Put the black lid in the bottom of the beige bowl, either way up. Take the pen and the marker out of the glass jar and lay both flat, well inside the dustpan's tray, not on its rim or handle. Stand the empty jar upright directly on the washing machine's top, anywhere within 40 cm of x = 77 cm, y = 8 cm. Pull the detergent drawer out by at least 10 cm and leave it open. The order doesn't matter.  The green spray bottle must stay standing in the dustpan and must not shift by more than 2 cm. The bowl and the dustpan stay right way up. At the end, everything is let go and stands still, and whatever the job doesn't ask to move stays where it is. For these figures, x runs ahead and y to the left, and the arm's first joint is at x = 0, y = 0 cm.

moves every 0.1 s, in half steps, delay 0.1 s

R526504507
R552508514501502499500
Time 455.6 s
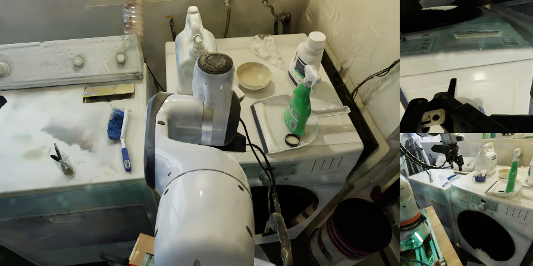C553 R507681378498599516400497507088e504590251

R602516530503502497495
R645524545505504497495
R671530552504504496492
R683532557504504496500
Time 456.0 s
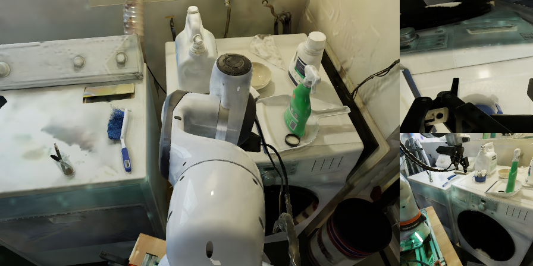C553 R523684381498598518401497509083e505588256

R682530561504502496492
R681528565503502494500
R682528567503502494493
R684528568503502494500
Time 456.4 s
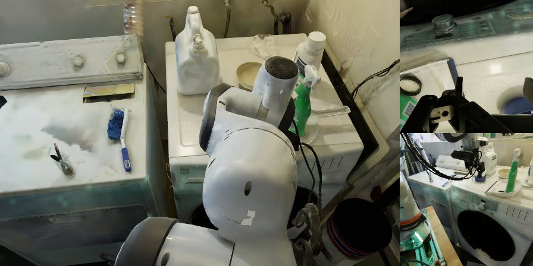C553 R545688387500598520401497512075e509585267

R682530567503502494493
R678530565503502494500
R643524556
R609518549
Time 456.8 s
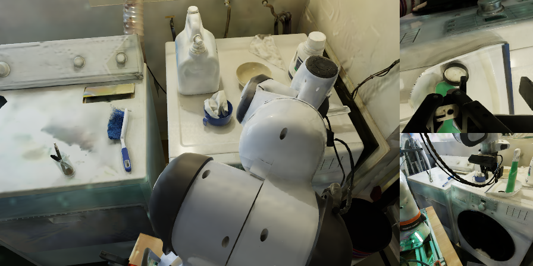C553 R573692394503598521401500514067e516584284

R566508538
R536500529
R518496519
R511492512
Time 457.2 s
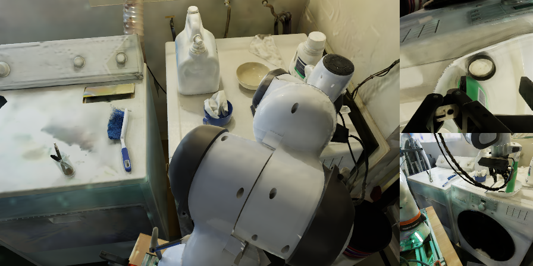C553 R580695398503598520401500514067e519584292

R509492511
R509494508
R507498504
R504502501
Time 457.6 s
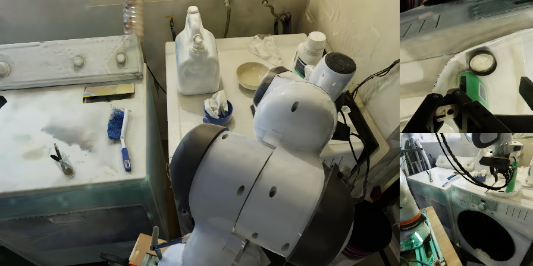C553 R581693399503598522401500514067e519584292

hold
hold
hold
hold
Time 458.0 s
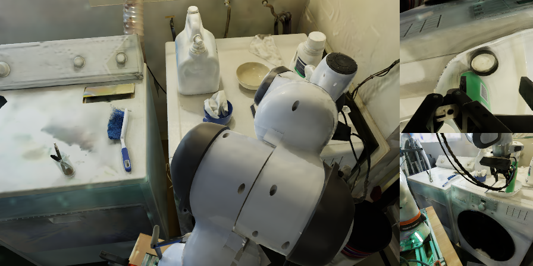C553 R582694399503598522401500514067e520585293

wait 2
R500522506503506500500
R499544513504510498500
R500578518504514498495
R494606522504516498495
R490606523503514500500
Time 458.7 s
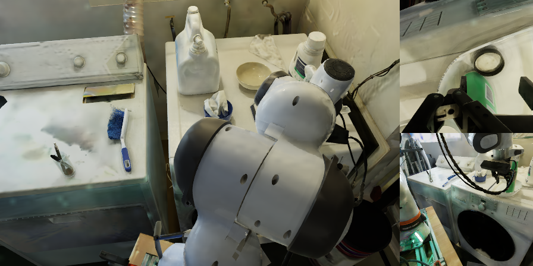C553 R583701401505597525402501518062e521586298

R488598522501512501500
R490566518500508500500
R492540512
R492516506
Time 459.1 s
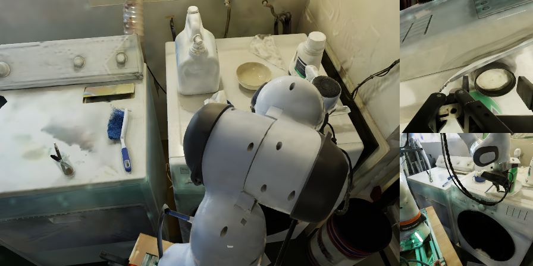C553 R583714404506597524402501522062e523588306

R493504505
R493500502
R493500502
R493500502
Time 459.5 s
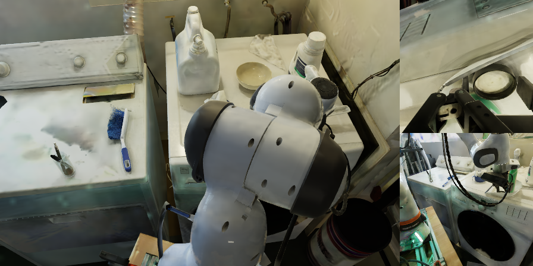C553 R583714404507597525403501522062e523588307

R493500502
R493500502501502501460
R493500502501502501460
R494500500501500501460
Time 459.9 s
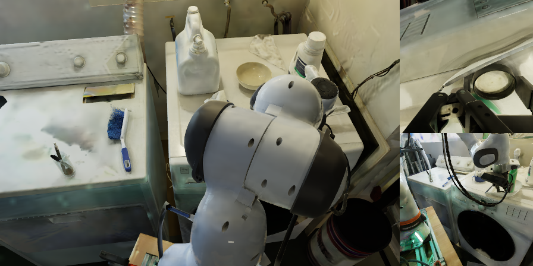C553 R583714404506597525403501523050e523588307

R494500500500500500460
R496500499500500500460
R497500497500500500460
hold
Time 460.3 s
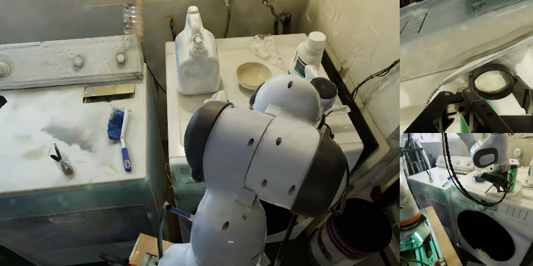C553 R582714405506597525403500523049e523588307

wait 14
R498482496
R500462494
R489420485
R479380476
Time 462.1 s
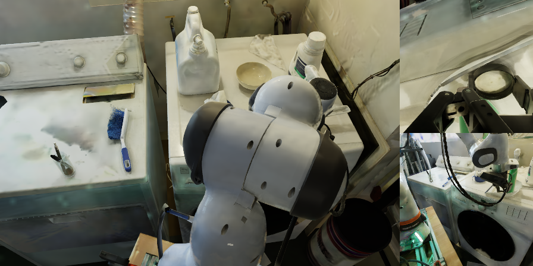C553 R581713404506597525403500523049e522588305

R443362497
R410358519
R386378561
R375400595
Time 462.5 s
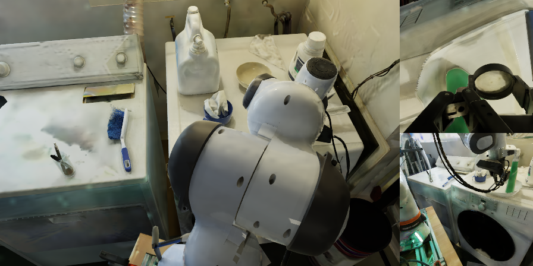C553 R573695405506596526403500523049e518585295

R398424632499496499490
R422442659496496499490
R459464684494494497490
R484484703494494497490
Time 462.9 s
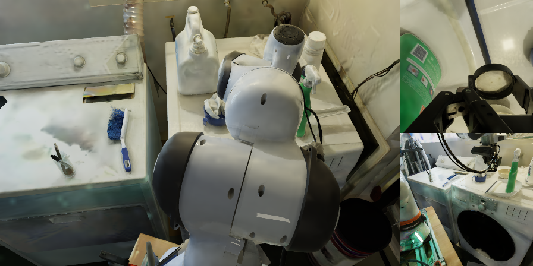C553 R553682421504596528402498521049e515585295

R505510716493494496490
R514530724493496496490
R524550725494496497490
R529564725494496497490
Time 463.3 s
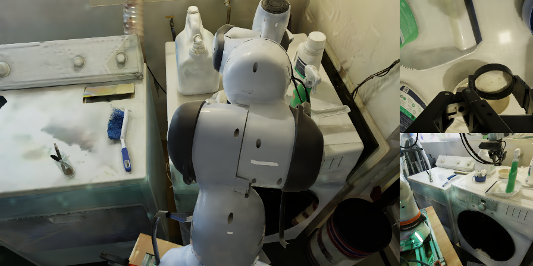C553 R550682450504596527402499518049e519594319

R533586699496496499490
R534604675
R528616627
R520620588
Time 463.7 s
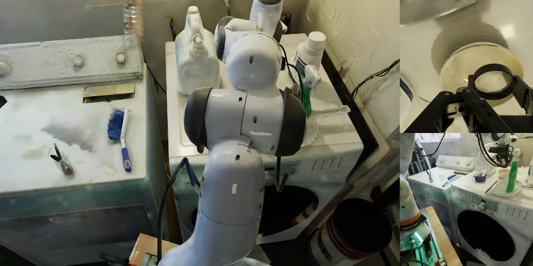C553 R553693471504597526401500517049e522607338

R514600556
R512578540
R509548532
R509528526
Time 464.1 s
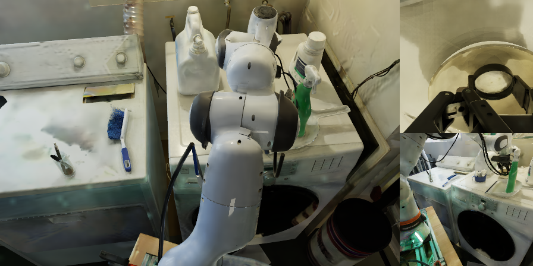C553 R554709477505597524401501516049e524618347

R508514524
R507506522
R508504521
R507506519
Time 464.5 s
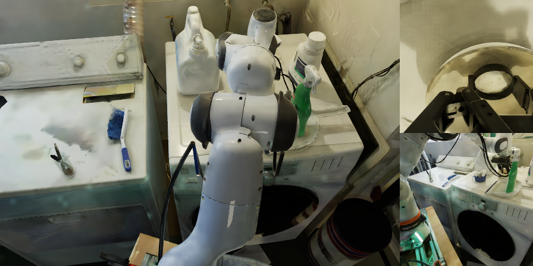C553 R554710477505597524401501516049e524620348

R507508519
R505508518
R505508518
R504506514
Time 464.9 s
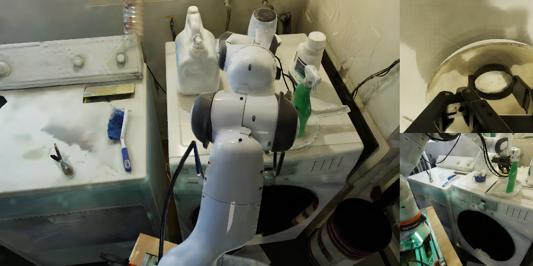C553 R555711479504597525401500517049e524621349

R502504510
R499500504
hold
R499496499
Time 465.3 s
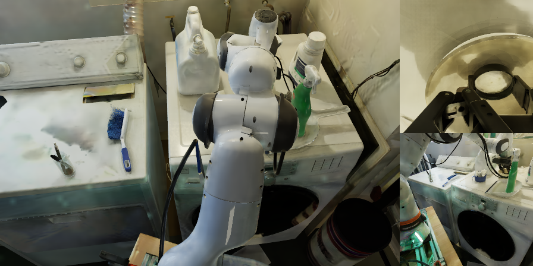C553 R555711480504597525401500517049e525622350

R498498496
R500498494
R500500494
R500500494
R500500494
R500500494
R500500494
R500500494
R500500494
R500500494
R500500494
R500500494
R498498496
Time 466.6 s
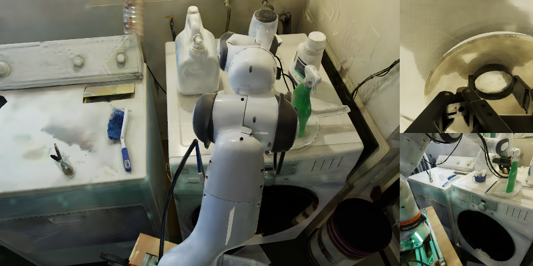C553 R555712480504597525401500516049e525622350

R500496497
R500496497
R500496497
R500498497
hold
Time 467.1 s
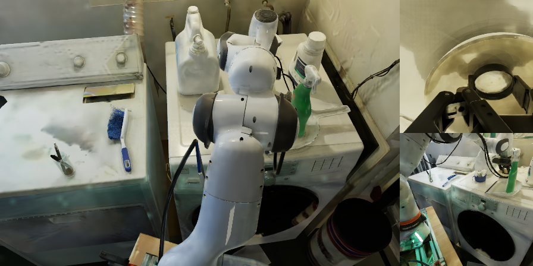C553 R555711480504597525401500516049e525622350

hold
hold
hold
hold
R500500500499500499514
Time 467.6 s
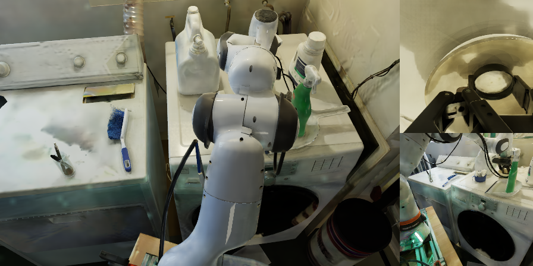C553 R555711480504597525401500516049e525622349

R500500500499500499511
R500500500499500499511
R500500500499500499505
hold
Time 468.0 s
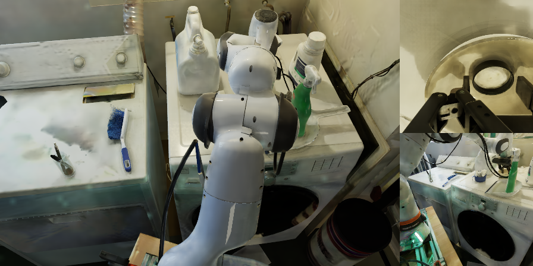C553 R555711480504597525401500516060e525622349

hold
hold
hold
R503498503
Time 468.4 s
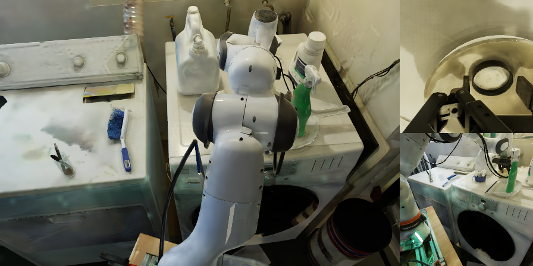C553 R555711479504597525401500516060e525622349

R503498503
R503498503
R502476504
R500452503
R499408499
R497372495
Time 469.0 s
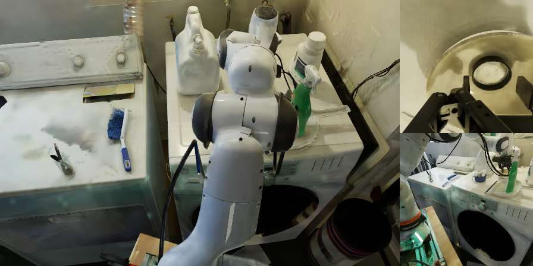C553 R555708480504597525401500516060e524621349

R471370461494504500500
R447380428489508503500
R415422388481514507500
R395458360475518507500
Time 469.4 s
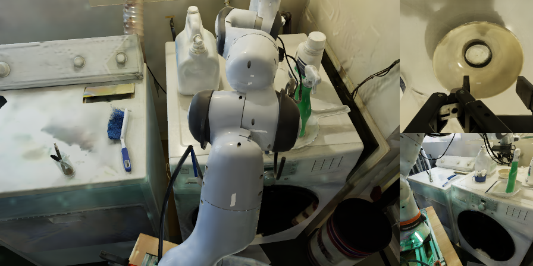C553 R549687474502598521401498517060e522612342

R384484342472520507500
R382494332472520507500
R380496331472522507500
R379496332472522507500
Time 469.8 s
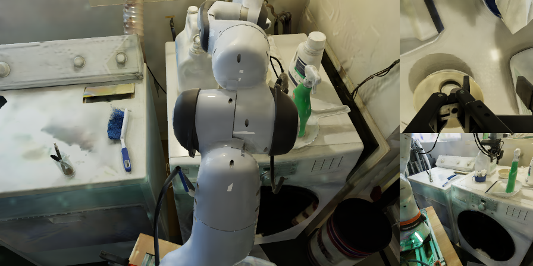C553 R531683454498600506403496525060e516601331

R375494337472522507500
R368494344471522509500
R360496353471524509500
R354496361469524510500
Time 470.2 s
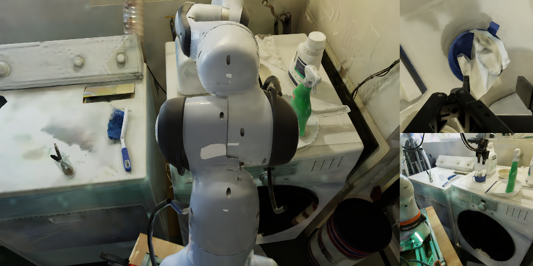C553 R514682434494599492406497533060e512594321

R347498371470526513500
R342500380470526513500
R340502391468528512500
R336504398468528512500
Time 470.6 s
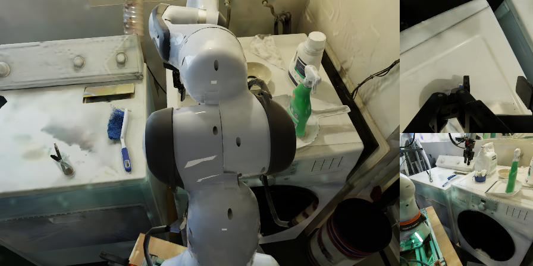C553 R488680413486595474410498544060e508590314

R331508413465528512500
R327510423464530513500
R323516440462530512505
R319524456461530513505
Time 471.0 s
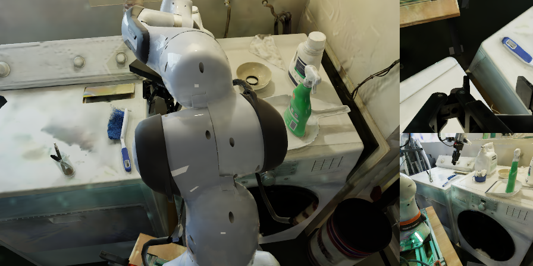C553 R466680401477589461415501552061e505590314

R316534475460530512500
R311540492458530514500
R309544509457528512500
R307546520457528512500
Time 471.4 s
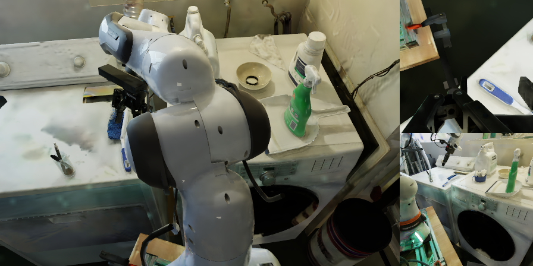C553 R436684393464577448422506563065e500595322

R306548530457528512500
R307550539457528512500
R311552548458528514500
R316554555460528512500
